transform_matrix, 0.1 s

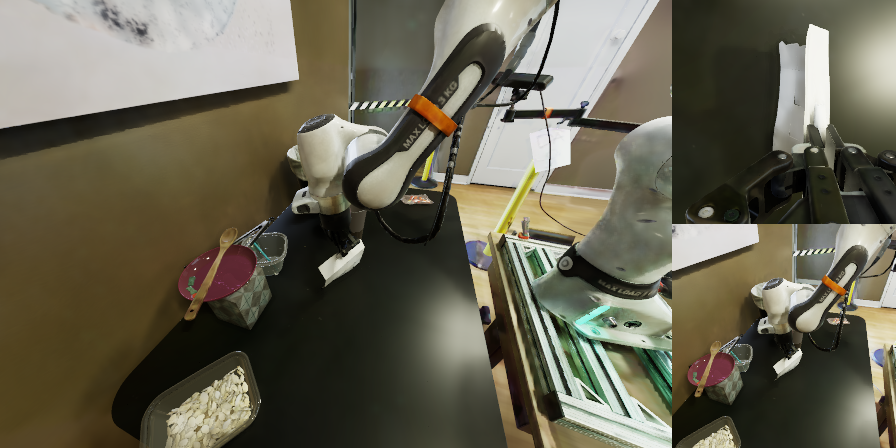R 546 81 150, -9 -14 -99, -89 45 1, 9. Camera 388 480 570, 32 -73 -60, -92 -38 -3
matrix: -0.447 -0.890 -0.085 0.546 -0.880 0.455 -0.135 0.081 0.159 0.015 -0.987 0.150; gripper: 0.009

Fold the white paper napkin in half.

matrix: -0.449 -0.890 -0.077 0.518 -0.880 0.455 -0.138 0.092 0.158 0.006 -0.987 0.140; gripper: 0.000
